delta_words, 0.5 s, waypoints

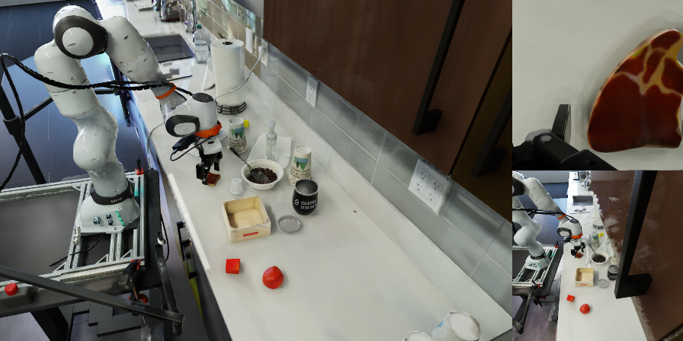R -170 908 1090, 1 100 0, 41 0 91, 88. Camera 925, 0 63 78, 100 0 0

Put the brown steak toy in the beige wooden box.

R down 4 tipaway 0 close 4
